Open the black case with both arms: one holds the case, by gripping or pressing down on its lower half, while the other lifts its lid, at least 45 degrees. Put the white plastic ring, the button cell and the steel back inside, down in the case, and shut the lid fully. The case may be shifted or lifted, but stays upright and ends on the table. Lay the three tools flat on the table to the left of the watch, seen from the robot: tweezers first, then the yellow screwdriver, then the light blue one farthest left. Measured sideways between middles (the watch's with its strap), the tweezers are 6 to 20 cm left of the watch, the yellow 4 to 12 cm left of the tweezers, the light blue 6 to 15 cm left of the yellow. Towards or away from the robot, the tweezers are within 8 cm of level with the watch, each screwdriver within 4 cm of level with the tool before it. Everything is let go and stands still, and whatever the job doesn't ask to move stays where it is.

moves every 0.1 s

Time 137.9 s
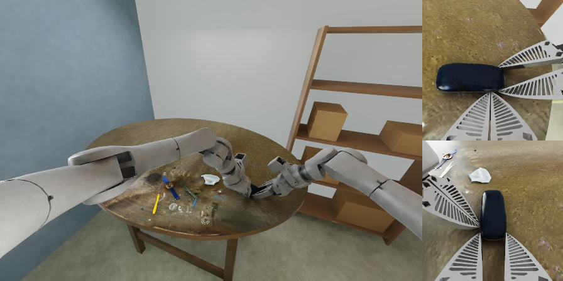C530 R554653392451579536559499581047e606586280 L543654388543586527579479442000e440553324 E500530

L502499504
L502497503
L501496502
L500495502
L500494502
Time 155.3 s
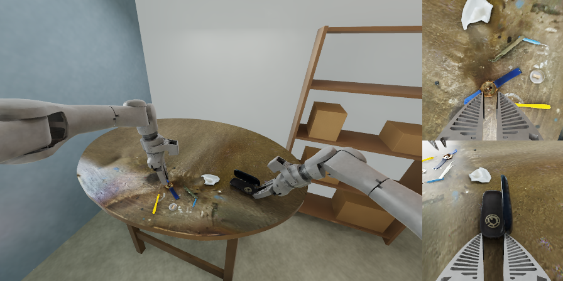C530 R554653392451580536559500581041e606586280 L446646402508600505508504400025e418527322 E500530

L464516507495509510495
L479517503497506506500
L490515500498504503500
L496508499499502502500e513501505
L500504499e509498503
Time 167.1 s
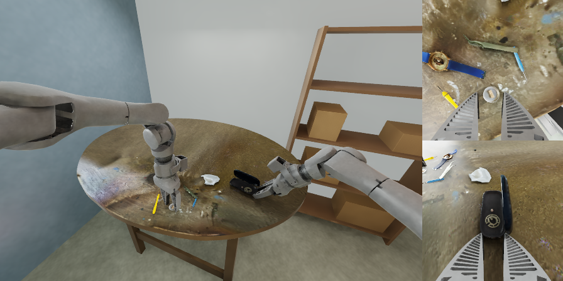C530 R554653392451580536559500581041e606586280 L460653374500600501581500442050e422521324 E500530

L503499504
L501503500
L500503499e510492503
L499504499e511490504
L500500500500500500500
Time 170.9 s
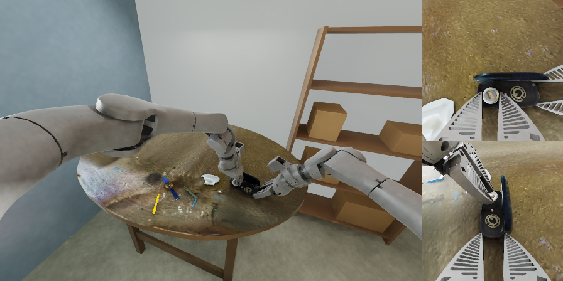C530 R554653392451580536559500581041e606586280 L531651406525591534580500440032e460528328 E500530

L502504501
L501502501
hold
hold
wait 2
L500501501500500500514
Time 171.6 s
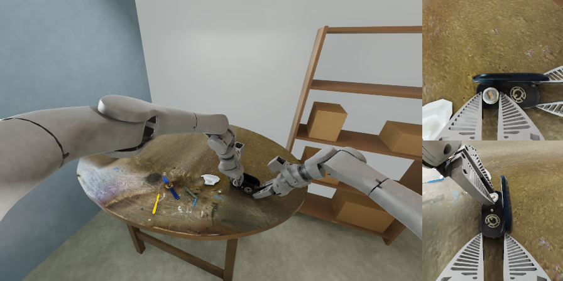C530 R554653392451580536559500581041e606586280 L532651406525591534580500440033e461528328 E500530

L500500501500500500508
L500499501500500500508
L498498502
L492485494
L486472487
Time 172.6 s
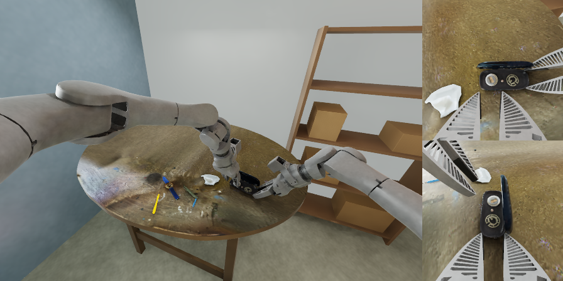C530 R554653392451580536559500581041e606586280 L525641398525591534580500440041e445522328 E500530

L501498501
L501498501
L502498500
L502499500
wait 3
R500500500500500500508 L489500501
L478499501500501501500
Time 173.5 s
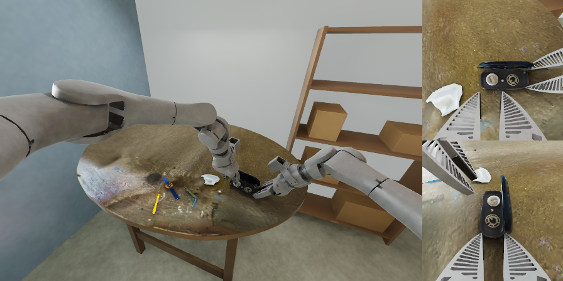C530 R553653392451580536559500581041e606585280 L524641398525591534580500440041e442521328 E500530

R500498500500500500514 L453499502500503501500
R501497500500500500513 L435500502499504501500
R512488500 L423500503498503502500
R522479500500502500496 L422499503499503502500e447499483
R526474512500502500494 L421498502499504501495e448501480
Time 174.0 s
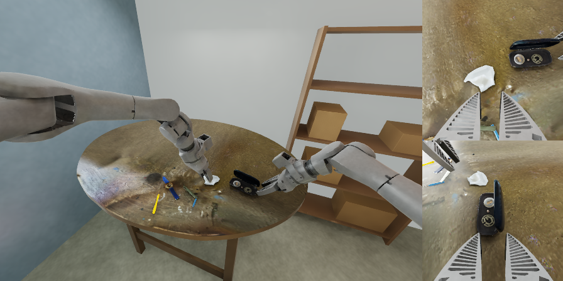C530 R558647393451579536560500580049e608583281 L492639400526591532575501434040e421517323 E500530

R523476519499501500487 L419505497497503501495
R513476529501500499487 L420503498498503502495
R504477534502500499487 L423498502499503501500
R484484533501500500487 L424497502499503501500
R471489532501500501487 L423497504499503501500e474502480
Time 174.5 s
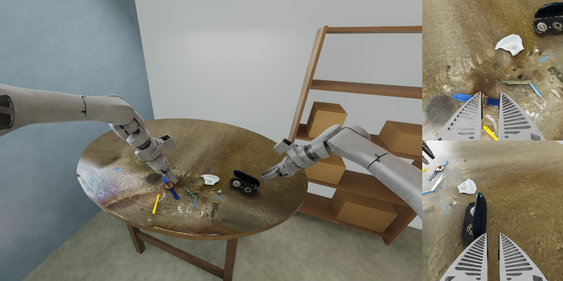C530 R560640405452580536560500580020e605578292 L454639400527593527569501428035e404516313 E500530

R466493520501500501488 L423497505499503501495e477505482
R469495510501500500490 L422503500498502501495
R474499496500499500493 L423503500498502501500
R478499489500500500495 L424498503499503501500
R483504483 L424497504500503501500
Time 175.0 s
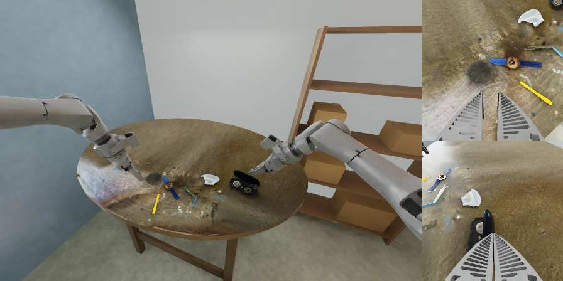C530 R547637407452579537560499580000e599580295 L417639401527593523565500424030e398518308 E500530

R483508479 L426498503500503501500
R486514479 L443501501499502501495
R489517482499500500504 L462504500499502501495
R493516487 L482504499e504511506
R495513492 L493504498
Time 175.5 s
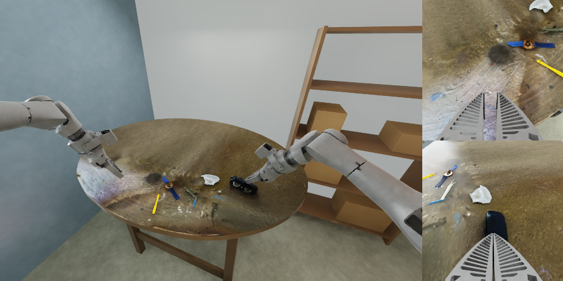C530 R541643399452580537560499580000e599584290 L397637403527593523562501421025e400522310 E500530

R497507497 L498506495
R498502499 L497505495
L497503496
L499501499
hold
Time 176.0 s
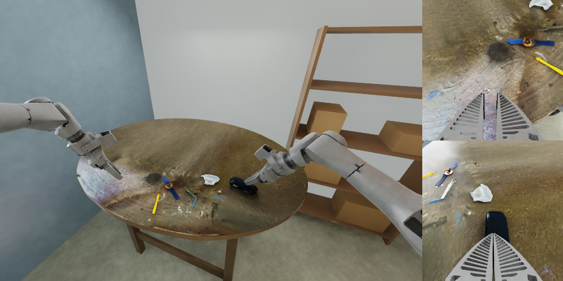C530 R541644399452580537560500580000e599585289 L396638402527594522562501421025e400522310 E500530

R498502500
R498504499
R498504499
R498503500
R499502501
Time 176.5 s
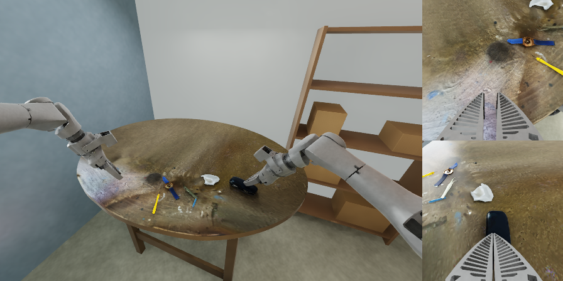C530 R540645398452580537560500580000e599586289 L396638402527594522562501422025e400522310 E500530

R500503500
R500504500
R500504500
R500504500
R500504500
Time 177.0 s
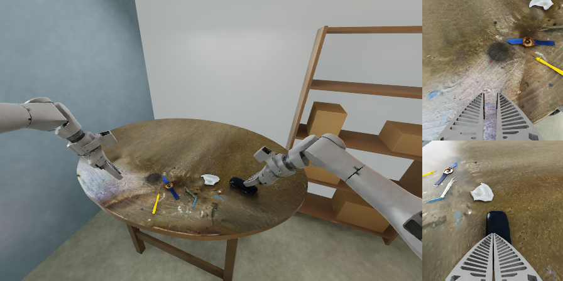C530 R540646398452579537560500580000e598586289 L396638402527594522562501422025e400522310 E500530

R500504500
R500504500
R500505500
R500505500
R500505500
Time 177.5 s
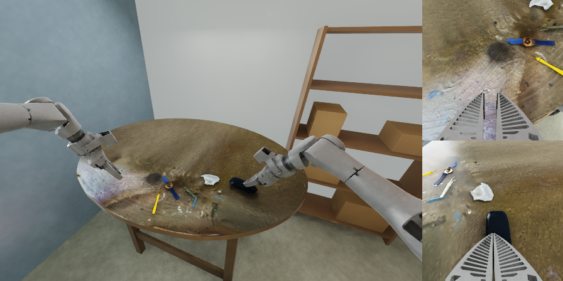C530 R540646398451579537560500580000e598586288 L396638402527594522562501422025e400522310 E500530

R500500500
hold
hold
hold
hold
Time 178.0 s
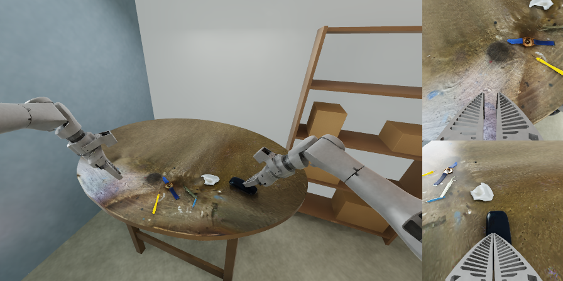C530 R540646398451579537560500580000e598586288 L396638402527594522562501422025e400522310 E500530

hold
hold
R488492500501501501514
R476484499501501502506
R451487496502503503507
R433494495503504503500
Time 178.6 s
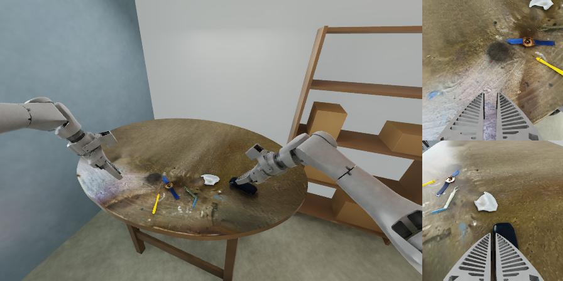C530 R528642398452578541563498578008e591589289 L396638402527594522562501422025e400522310 E500530

R421500490502504505513
R420502490502504505509
R420502489502504505513
R420502489502504505510
R430509491501503504509
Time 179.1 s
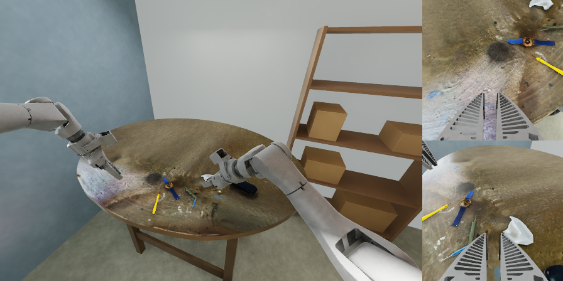C530 R491642396451572549569498572027e566599286 L396638402527594522562501422025e400522310 E500530

R440516491501502504500
R461516495501502503500
R474515495
R490509499
R496503500
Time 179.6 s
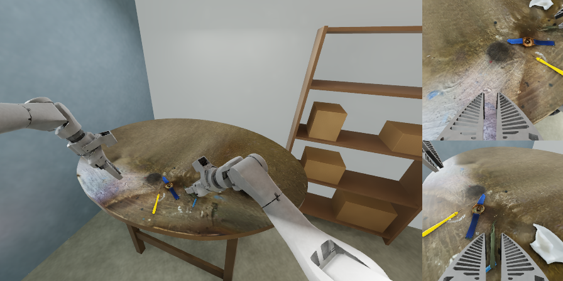C530 R477648394450570550571500571030e554601282 L396638402527594522562501422025e400522310 E500530

R500501501
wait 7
R500503500
R500505500
R499506500
R499505500
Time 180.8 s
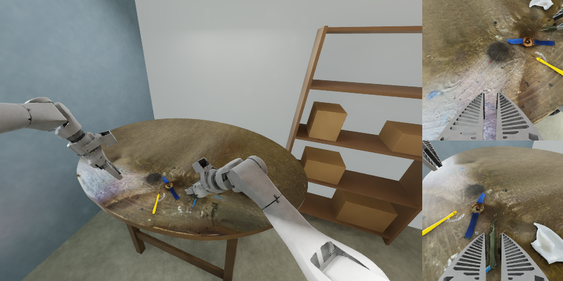C530 R477649394450570551571500571030e554601281 L396638402527594522562501422025e400522310 E500530

R499505499
R499506499
R499507499
R500506499
R500504499
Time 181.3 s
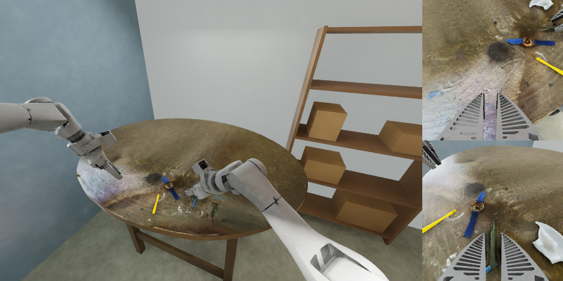C530 R477651394450570551571500570030e554601280 L396638402527594522562501422025e400522310 E500530

R500504499
R500505499
R500505499
R500504499
R501503499
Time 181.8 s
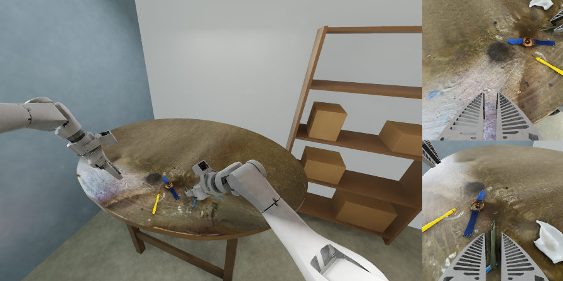C530 R476652394450570551571500571030e554601280 L396638402527594522562501422025e400522310 E500530

R501504499
R500504499
R500503499500500500470
R500502500500500500470
R500501500500500500490
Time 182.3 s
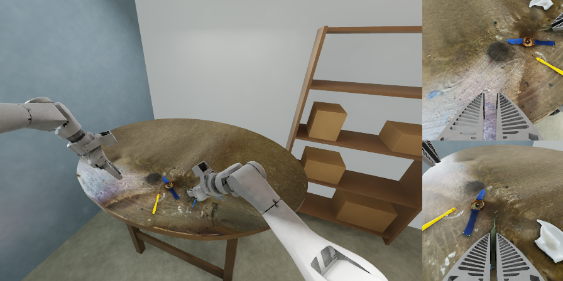C530 R476653394450570551571500570009e554602279 L396638402527594522562501422025e400522310 E500530

R500501500500500500492
R500501500500500499492
R501501500500500499492
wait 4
R499495500
R497489500
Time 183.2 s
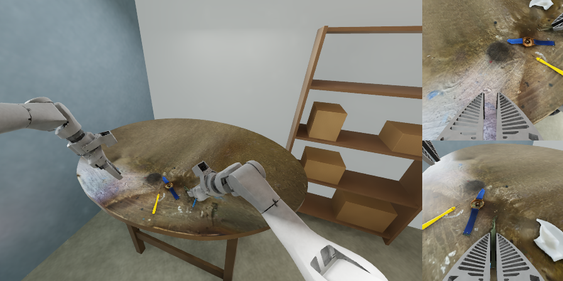C530 R477653393451571551571499570009e552601280 L396638402527594522562501422025e400522310 E500530

R488476500500502501492
R480465500
R464468500501503501492
R453476500501504501492
R436487494500504502492
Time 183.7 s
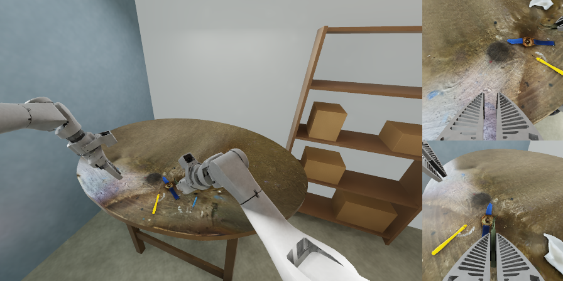C530 R463643393455571554575498566009e539597280 L396638402527594522562501422025e400522310 E500530

R430493494500505502492
R428497492500505502492
R432502492499504502492
R443510493499503502492e474479501
R455515496500503502492e491487511
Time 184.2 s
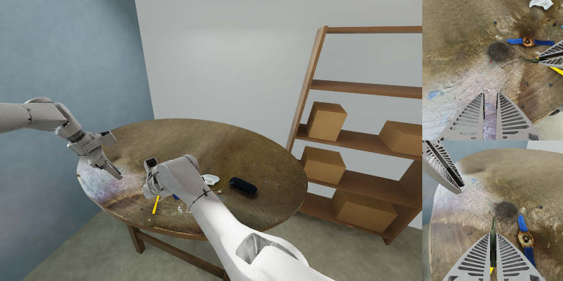C530 R434646389458571556580500560009e518586277 L396638402527594522562501422025e400522310 E500530

R476513502
R487508505
R491502503
R495498503
R497496502
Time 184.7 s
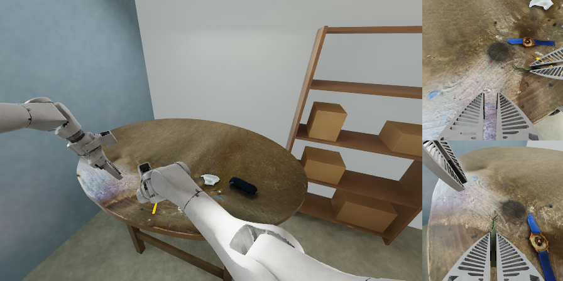C530 R429651389460571557581499559009e517583280 L396638402527594522562501422025e400522310 E500530

R497496501
R497496501
R498498501
R498499501
hold
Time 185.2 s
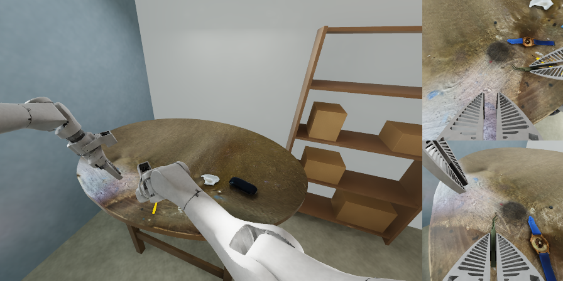C530 R429650390459571558581499558009e517583280 L396638402527594522562501422025e400522310 E500530

hold
R500502501
R500504501
R501504501500501501492
R500504500e509505507
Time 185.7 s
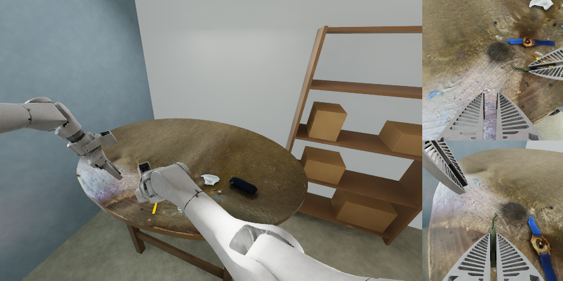C530 R427650389458570558581501558009e517584280 L396638402527594522562501422025e400522310 E500530

R501505499e511505509
R507504507
R504503505
R501504501
R501504500
